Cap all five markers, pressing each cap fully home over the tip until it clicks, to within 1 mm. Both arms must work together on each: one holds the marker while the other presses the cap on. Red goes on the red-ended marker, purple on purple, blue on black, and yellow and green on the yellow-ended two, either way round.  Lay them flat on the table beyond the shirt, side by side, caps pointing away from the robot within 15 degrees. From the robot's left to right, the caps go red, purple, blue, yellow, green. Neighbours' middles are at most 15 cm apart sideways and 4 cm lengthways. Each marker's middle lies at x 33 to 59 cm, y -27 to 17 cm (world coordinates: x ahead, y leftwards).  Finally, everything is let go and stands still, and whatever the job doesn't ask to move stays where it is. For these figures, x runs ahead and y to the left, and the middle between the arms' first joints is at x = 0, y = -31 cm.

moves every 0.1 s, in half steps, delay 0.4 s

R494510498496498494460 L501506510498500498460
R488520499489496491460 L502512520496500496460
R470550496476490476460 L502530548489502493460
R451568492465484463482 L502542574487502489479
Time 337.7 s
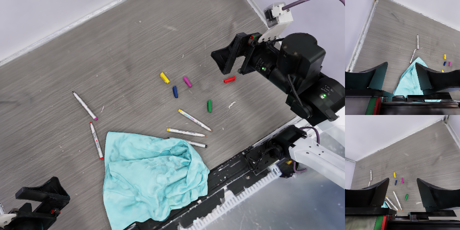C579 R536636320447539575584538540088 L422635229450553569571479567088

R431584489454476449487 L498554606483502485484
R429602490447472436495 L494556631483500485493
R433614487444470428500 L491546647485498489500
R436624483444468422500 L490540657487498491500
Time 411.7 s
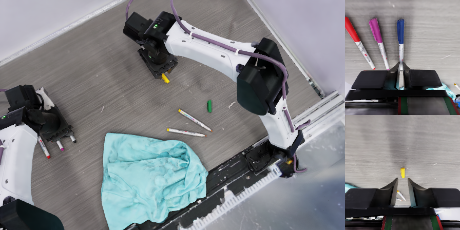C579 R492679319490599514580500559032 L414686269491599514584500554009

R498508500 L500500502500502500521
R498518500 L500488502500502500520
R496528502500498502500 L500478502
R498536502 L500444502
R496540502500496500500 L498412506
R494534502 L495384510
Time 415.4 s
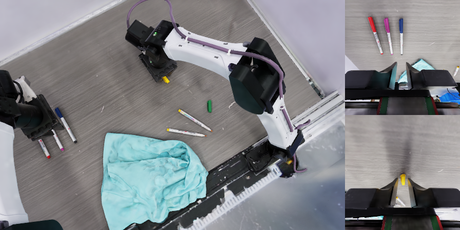C579 R492687319490598514579499561031 L414664270491599514584500554029

R502464500498500500489 L627488514505602492500
R502420500498500500494 L638478515509610489500
R500378500498500500494 L640472515513614489500
R500346504502500502494 L637470513515614487500
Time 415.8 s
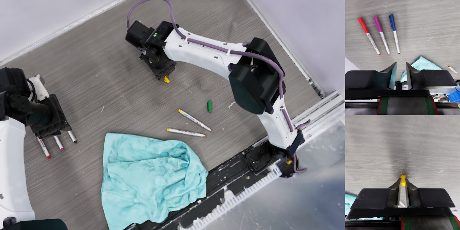C579 R492688319490598515579499561013 L421666270494599511592501539029

R510338501 L637472509515616485500
R535360507504504500490 L637474507515616483500
R551382516506506502490 L639476505515616483500
R578410542515510507490 L641476505515614481500
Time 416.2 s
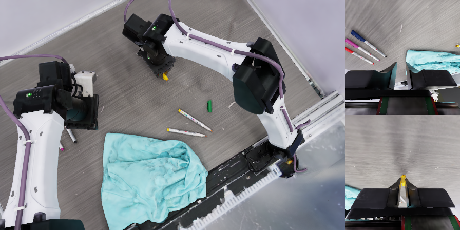C579 R490679320488598514579501561013 L442668273504599511599497488029

R590400571527512516490 L641476509515614481500
R592386593538516525490 L643476513516614479500
R576378604549516530490 L643488513514614477500
R549402586544512527490 L643498505510614477500
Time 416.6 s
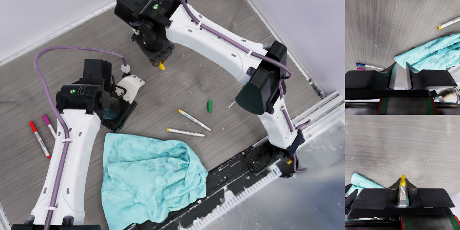C579 R490662321485598516579502562013 L462667275515598509578494438029

R531430566536508519490 L643500503510614475500
R514454545525504512490 L643498501512614473500
R508466531519504507490 L644494499512614471500
R510466523514504505490 L630498496510604473500
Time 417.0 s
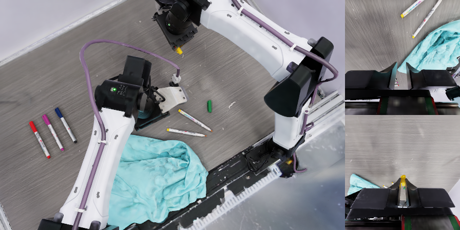C579 R503651331479594528583502555013 L484664278526596506535497406029

R512468519512504505490 L618506493508594473500
R514468519512504505490 L583528483502570478500
R511468517512504505490 L557542480499552482500
R511468517510504505490 L532554479497532486500
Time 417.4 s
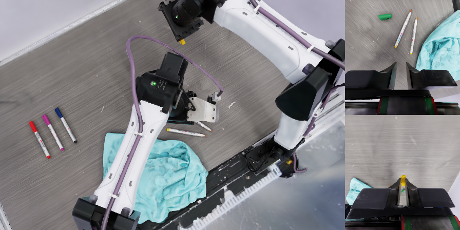C579 R504648335475590535583502555013 L505665282535594498482504402029

R511472513508504503490 L523562484497518488500
R507484508506502502490 L519556490497512488500
R500494504 L522534498501508488500
L524506504505506486500
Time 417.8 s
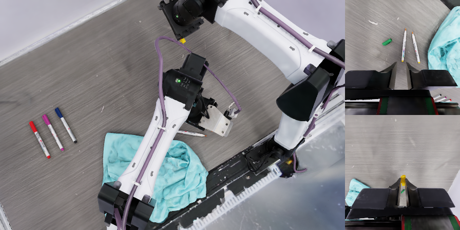C579 R505646337475589537584501555013 L516669282538592488451509413029

R496502498 L522500498501504488500
R496502498 L517498493499504488500
R496502498 L517494491497504488500
L517494491497504488500
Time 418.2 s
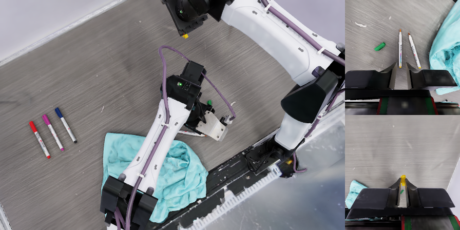C579 R506643338474587541584500554013 L516678280537592485447507415029

L517492489497504488500
L513492491497504490500
L509492491498502494500
L508488497
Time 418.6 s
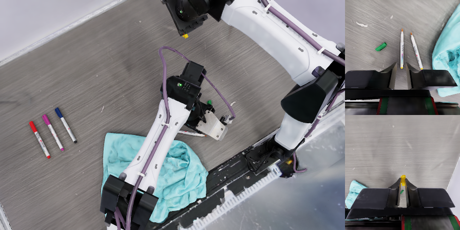C579 R506643338474587541584500554013 L517679281538591486447509416029

L504488500
L502490500
L500490502
L498490504
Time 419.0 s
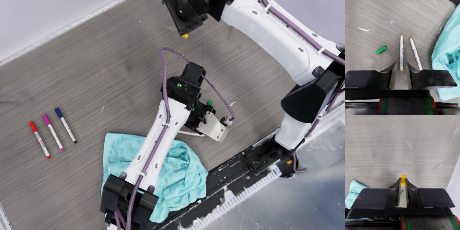C579 R506643338474587541584500554013 L519679280541590483446509416029

R500504500 L498490504
R500506498 L498490504
R500506498 L498490504
R502506498 L498490504
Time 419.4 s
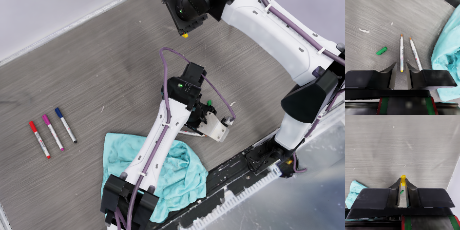C579 R506643338474587542584500554013 L519679279542589483446509416029

R502506500 L498492504
R502506500 L498494502
R500506498 L498496500
R500506498 L498496500
R500506498
R502506500
